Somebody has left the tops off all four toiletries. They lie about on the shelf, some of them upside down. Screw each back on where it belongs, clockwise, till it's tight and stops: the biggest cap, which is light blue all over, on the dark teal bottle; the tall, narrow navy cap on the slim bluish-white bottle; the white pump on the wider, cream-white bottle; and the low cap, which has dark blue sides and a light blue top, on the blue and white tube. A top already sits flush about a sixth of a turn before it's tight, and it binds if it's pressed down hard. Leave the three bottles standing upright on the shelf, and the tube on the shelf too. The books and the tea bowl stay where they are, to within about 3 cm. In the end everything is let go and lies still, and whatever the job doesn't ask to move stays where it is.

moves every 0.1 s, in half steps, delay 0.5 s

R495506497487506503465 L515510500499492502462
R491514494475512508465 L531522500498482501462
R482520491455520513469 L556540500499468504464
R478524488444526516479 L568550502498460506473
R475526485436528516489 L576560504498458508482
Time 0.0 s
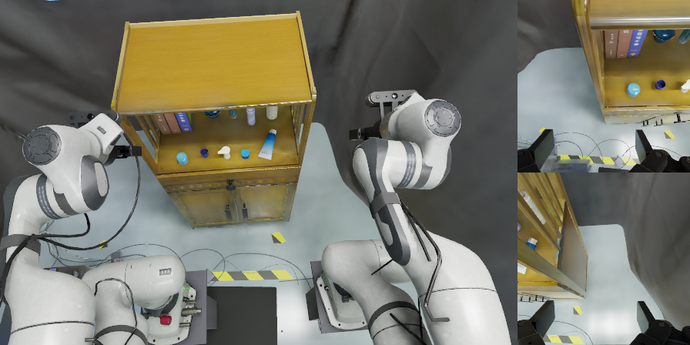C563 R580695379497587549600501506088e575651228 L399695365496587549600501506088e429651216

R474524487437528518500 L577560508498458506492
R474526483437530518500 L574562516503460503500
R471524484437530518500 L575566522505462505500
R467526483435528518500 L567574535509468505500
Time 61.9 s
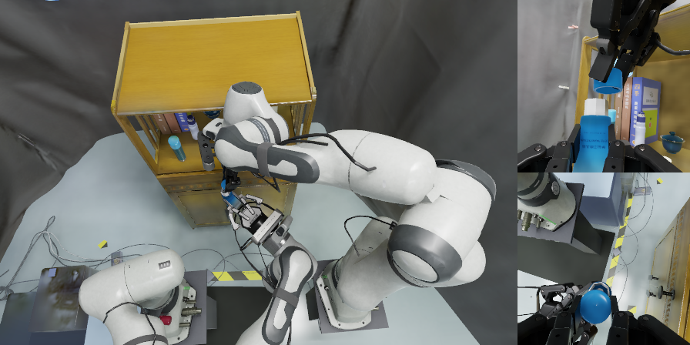C563 R473719349477594476474518595034e575624290 L472733348427477564567492574032e465703209

R488504497
R486506496499500498490
R488504497
R489504495
R493508494
R493508494
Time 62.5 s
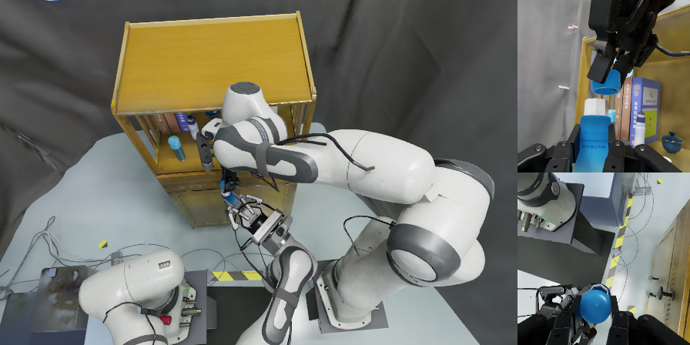C563 R472720349477594476474518595034e574624290 L472733347427477564567492574032e465703209

R497512497
R501512498
R503514497
R503514497
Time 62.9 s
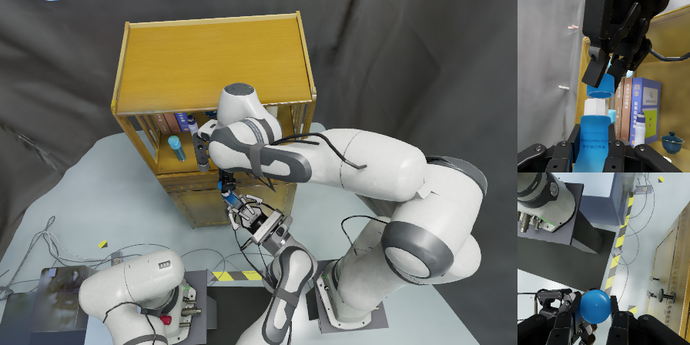C563 R470721349479595475474519595034e572624291 L472733347427477564567492574032e465703209

R503514497
R503510497
R501508496
R501504498
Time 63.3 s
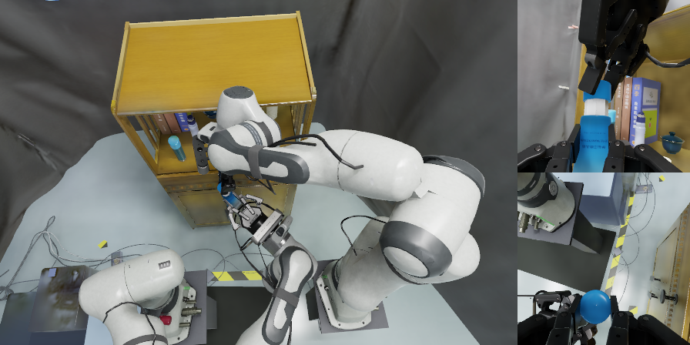C563 R470723348479595475474519595034e572624292 L472733347427477564567492574032e465703209

hold
hold
hold
R501500498499498498517
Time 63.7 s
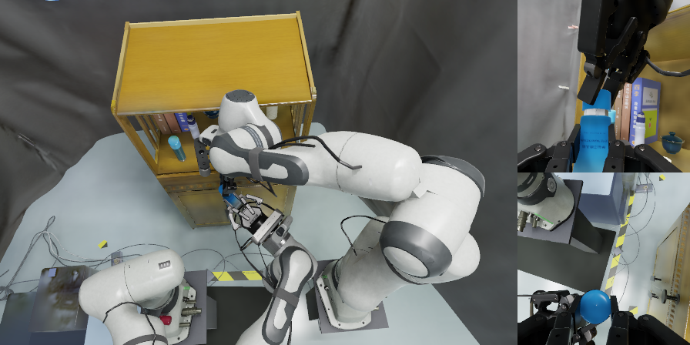C563 R471726348479595475474519595034e572624292 L472733347427477564567492574032e465703209

R501500498499498496517
R502502499503488480517
R501502502508480469509
R500500500511460457500
R499500502512442456500
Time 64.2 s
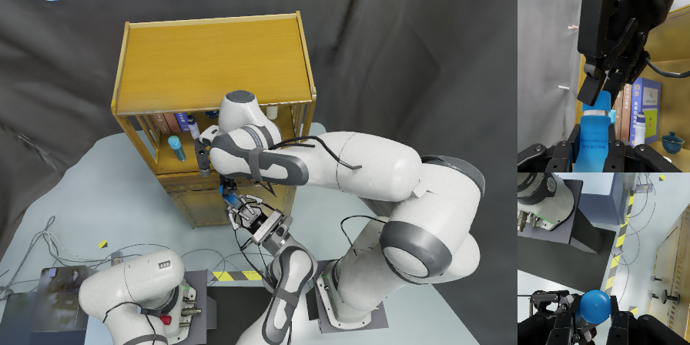C563 R470726348479595475474519595034e570624292 L472733347427477564567492574032e465703209

R503500505507444465500
R498498506502452476500
R506496508501472490500
R503494503502488494500
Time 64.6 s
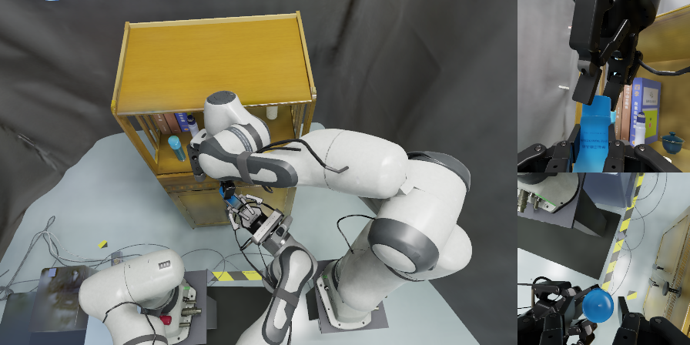C563 R471727347496597477465520592051e565624295 L472733347427477564567492574032e465703209

R502496501
R504498501
hold
hold
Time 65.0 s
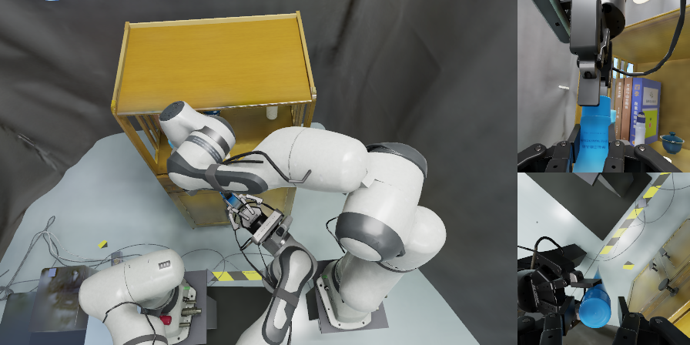C563 R471727348525596486438527573051e553627299 L472733347427477564567492574032e465703209

hold
hold
hold
hold
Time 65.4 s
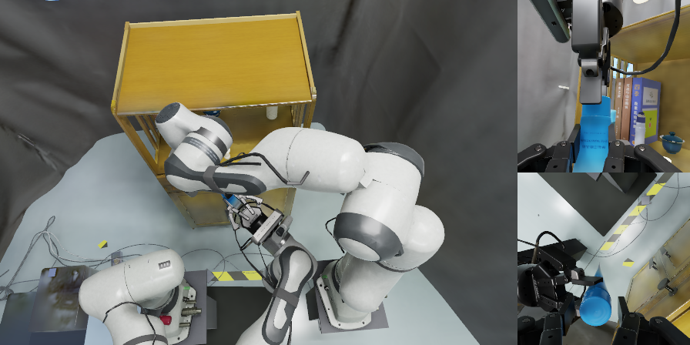C563 R471727348526596487437527573051e552627300 L472733347427477564567492574032e465703209

hold
R500504500500500500460
R502514499500500500460
R503518497500500500460
R501512498499500502463
R501506498500500500466 L498494499
R501504498512544495466 L498494499
R501506498524586488466 L498494499
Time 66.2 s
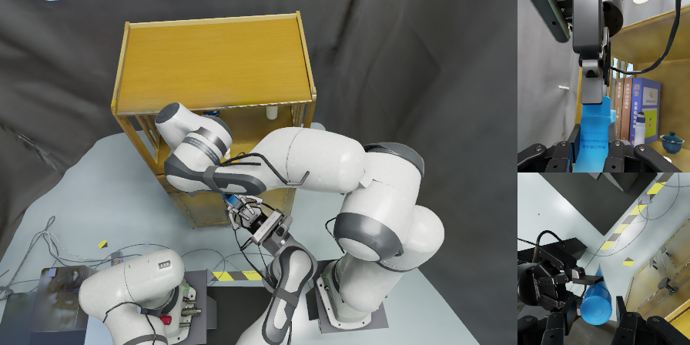C563 R471727347526596487437527573042e552627300 L472733347427477564567492574032e465703209

R501508496526600486490 L498496499
R503508497526600486490
R503508497526600486490
R500500500500500500490
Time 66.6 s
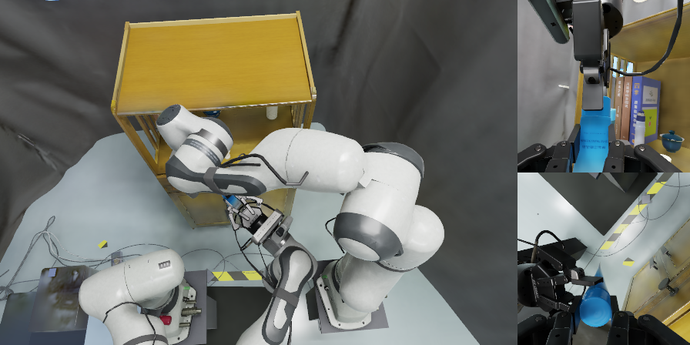C563 R472728348526596487442526577034e552627300 L472734348427477564567492574032e465703209

R500500500500500500490
R502500501502514499490
R504502501502510499490 L502504501
R504502499 L500504500
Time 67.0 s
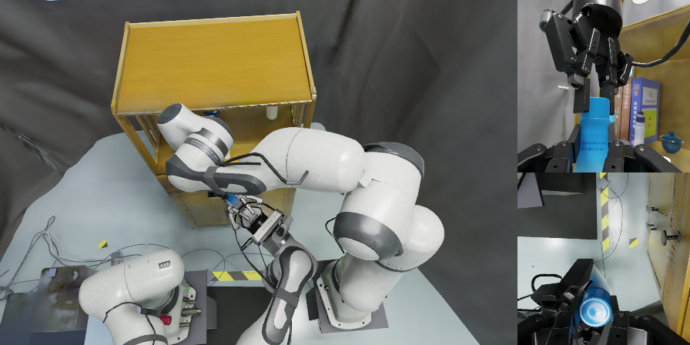C563 R471729348525596487511510599034e552627300 L472733348427477564567492574031e465703209

R504502499 L500504500
R504502499503518497490 L500504500
R504504499508534494490 L500504500
R500500500500500500490
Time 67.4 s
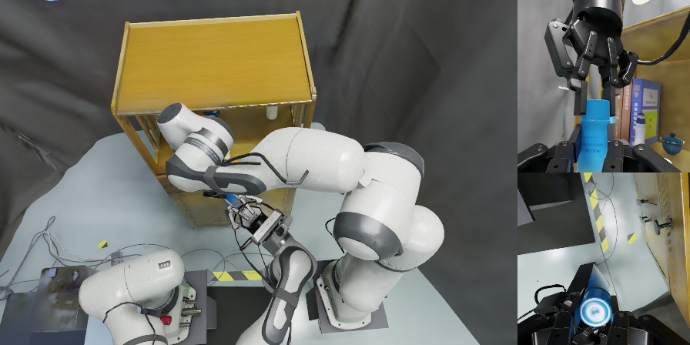C563 R471728348525596488520507598034e552627300 L472732347427476564567492574029e465703209

R500500500500500500490
R502498501502508499490
R504500501501506498490
hold
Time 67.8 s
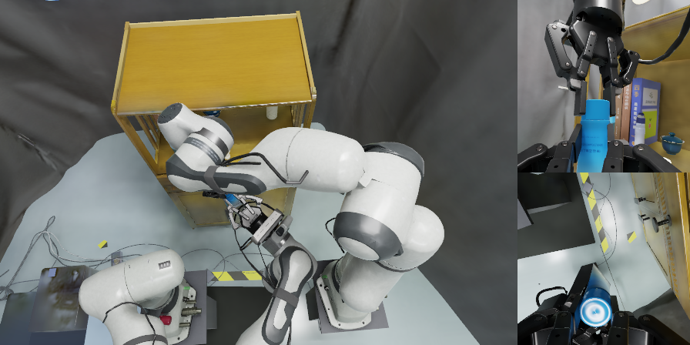C563 R471729348525596488532504595034e552627300 L472733348427476564567492574029e465703209

hold
hold
hold
R502498501500500500524
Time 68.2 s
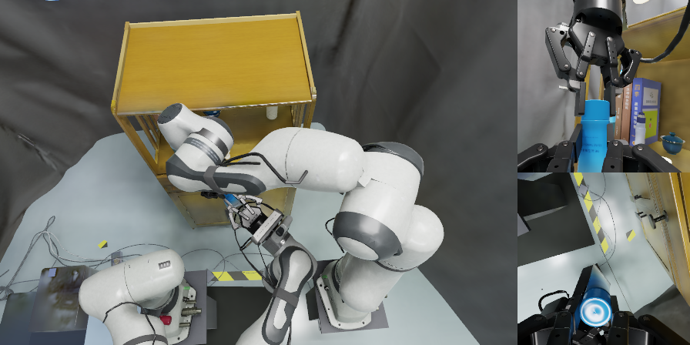C563 R471729348525596488532504595034e552627300 L472733347427477564567492574029e465703209

R502496501500500500524
R503480503500502500524
R497468505501504502516 L504498499e509476506
R530450512506514508507 L506498500e510472509
R561442518511522513500 L502498499
R600450522516528519500 L502500509498502499490
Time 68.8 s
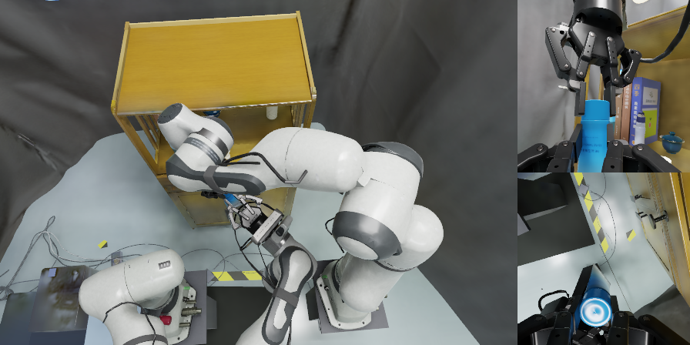C563 R471729348525596487531504595038e552627300 L472733348427477564567492574029e465702209

R609468519517532521500 L505506514494504500490
R609488517517532521500 L507522537480510497490
R611490519517532521500 L505534559469514494490
R611486519518534519500 L507540583457520489490
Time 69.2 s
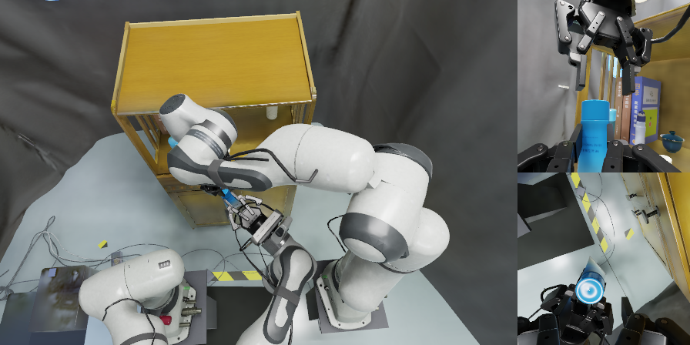C563 R477719351520597489540502592058e561626295 L472733348426478564567492574029e466699210

R610486521520534520500 L511538592455522490490
R610484523522534520500 L518536596451524489490
R608482521522534520500 L520532596451524489490
R606476520524534519500 L525528600449524489490
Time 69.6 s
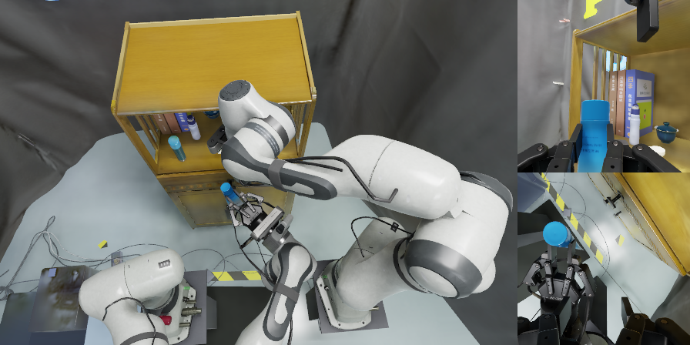C563 R498713355507600496558500581058e583626282 L474736352430483569570498571029e467697211

R603472523526534517500 L527524600447526488490
R586474519523528514500 L529528601447524488490
R566480516519524513500 L530532599447524488490
R528490512511512507500 L530536589453522490490
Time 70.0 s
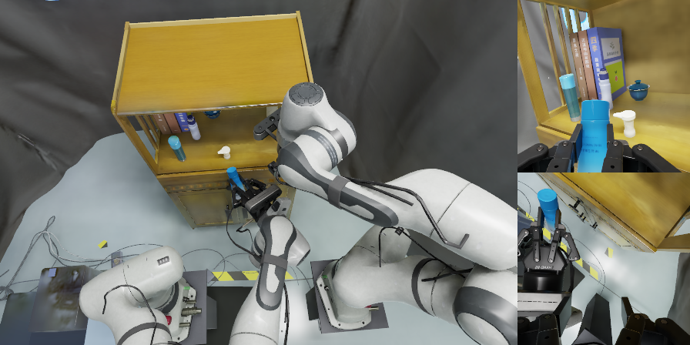C563 R525708360492599511579499561058e603637259 L478745374444517581583516554029e474681223

R505500505 L530540581457520489490
R491504502 L524544564463516490490
R493500504 L526542559465516491490
R495498503 L520538551469514492490
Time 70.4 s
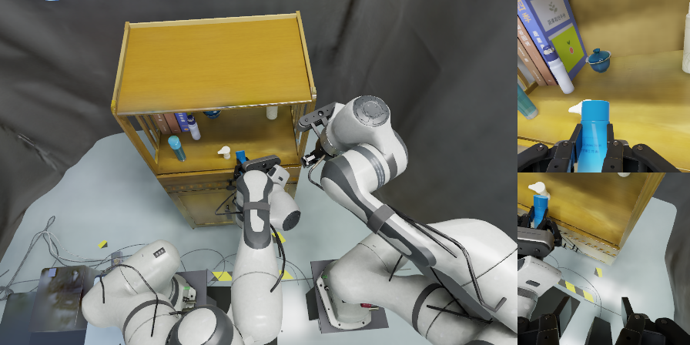C563 R544702363486595529590500543058e609651241 L483750394461550577592526530029e480662247

R495500503 L519536544471512492490e460478603
R496500501 L514530533479510494490e471490577
L515526523483508493490
L511512513489504495490
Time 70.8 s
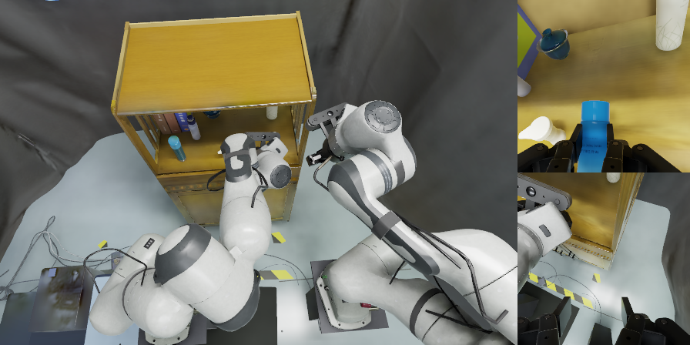C563 R545702364486594531591500542058e609654238 L488758408474572565596526510028e476647276

L507500512493502496490
L505496503497500497529
L507496496499500496529
L505494497499500498529
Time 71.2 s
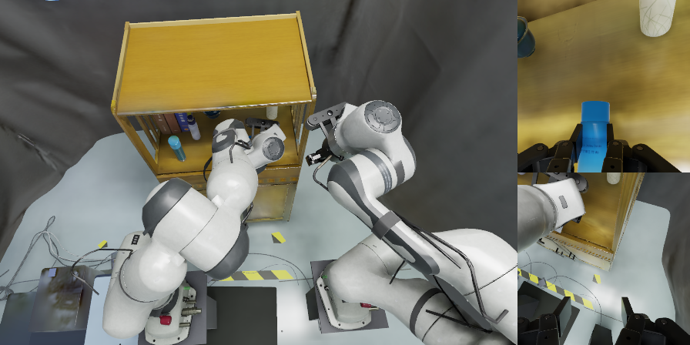C563 R544702364486594531591500542058e609654238 L490766415480582554597524499028e470644293

L504494499499500498523
L502492501499498498514
L500496500501500498506
hold
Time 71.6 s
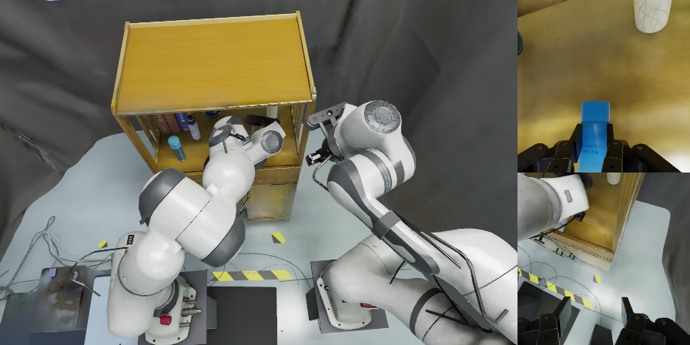C563 R544702364486594531591500542058e609654238 L490766417482584552597523497034e468643298

hold
hold
hold
hold
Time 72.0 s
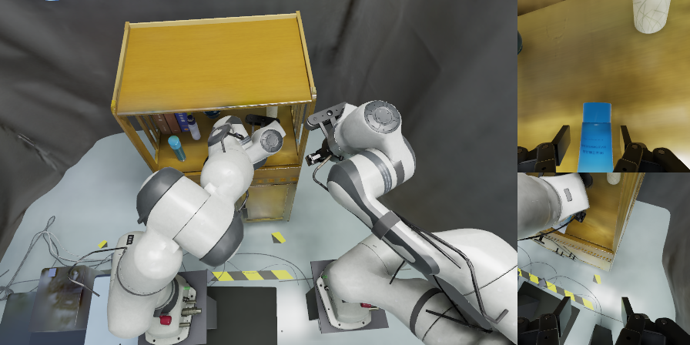C563 R544702364486594531591500542058e609654238 L490766417482584551597522497058e467643298

hold
hold
hold
L504490501507502496508
L506478502514502493508
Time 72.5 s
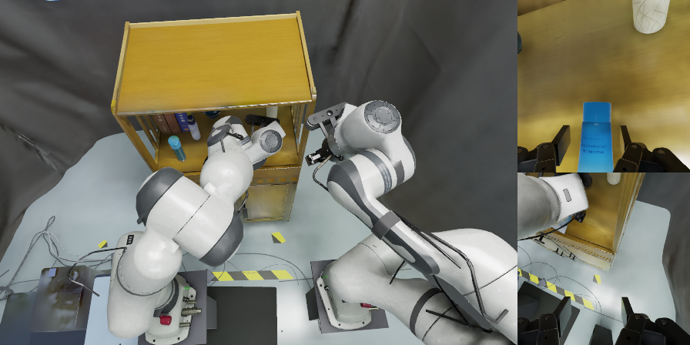C563 R544702364486594531591500542058e609654238 L491766417483584551597522497058e467643297

L517460507528506487506
L526448511540508484500
L548444529546510481500
L561450543546510481500
L565474573540508484500
L553496587535508485500
